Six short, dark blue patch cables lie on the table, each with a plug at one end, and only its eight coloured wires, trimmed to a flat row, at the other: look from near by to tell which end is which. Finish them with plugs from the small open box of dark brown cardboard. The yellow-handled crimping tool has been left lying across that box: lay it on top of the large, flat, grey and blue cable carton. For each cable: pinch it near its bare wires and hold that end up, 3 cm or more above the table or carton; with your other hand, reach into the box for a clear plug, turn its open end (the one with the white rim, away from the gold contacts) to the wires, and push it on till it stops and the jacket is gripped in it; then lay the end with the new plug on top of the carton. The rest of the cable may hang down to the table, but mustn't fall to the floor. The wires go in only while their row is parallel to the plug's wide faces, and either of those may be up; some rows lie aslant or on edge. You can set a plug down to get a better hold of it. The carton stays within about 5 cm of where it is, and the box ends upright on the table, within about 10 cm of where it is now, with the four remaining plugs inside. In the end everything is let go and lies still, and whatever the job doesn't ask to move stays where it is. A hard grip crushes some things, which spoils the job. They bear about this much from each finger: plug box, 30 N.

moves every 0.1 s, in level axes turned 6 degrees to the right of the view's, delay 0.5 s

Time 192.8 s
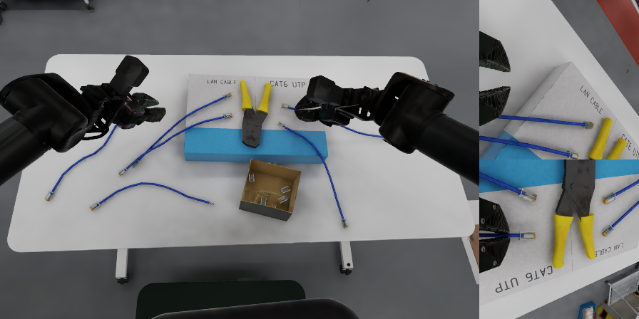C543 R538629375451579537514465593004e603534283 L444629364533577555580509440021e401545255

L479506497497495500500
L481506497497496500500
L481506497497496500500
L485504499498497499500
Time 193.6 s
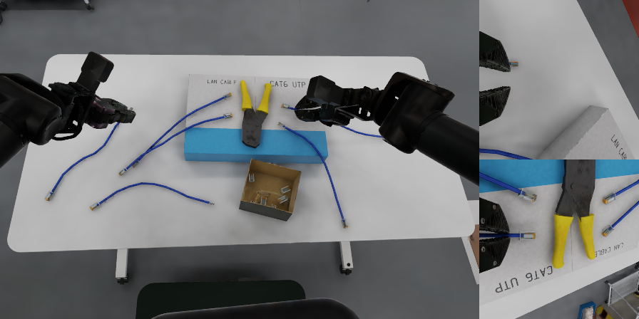C543 R538629375451579537514465593004e603534283 L424635362524582551589503454021e400544254

L491503498
L492503498498498500500
L495502499
Le501504499
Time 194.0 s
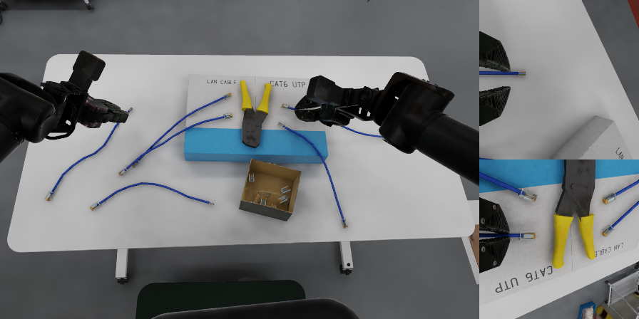C543 R538629375451579537514465593004e603534283 L421636362524583551590501456021e400544254

Le501505498
L502501499
L502501499
L502501499
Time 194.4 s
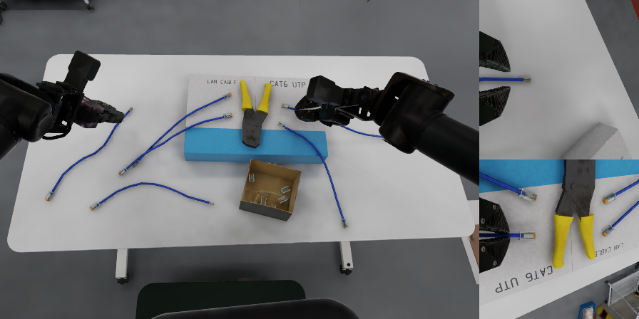C543 R538629375451579537514465593004e603534283 L418637361522584550591501459021e400544254

hold
hold
hold
hold
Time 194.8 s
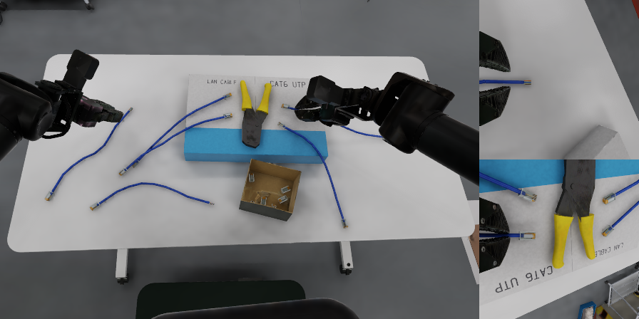C543 R538629375451579537514465593004e603534283 L418636361522584550591501459021e401546253

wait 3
R500500500500500500517 L502511502507501496500
R500500500500500500517 L505522503513503493500
R500500500500500500514 L498528494507501496500
R500500500500500500506 L496520494
R503486496499502500500 L498508500
R505472492498503500500 L499506500
R504462493499503500500 L498506500
R499475487495509499500 L499504500499500500480
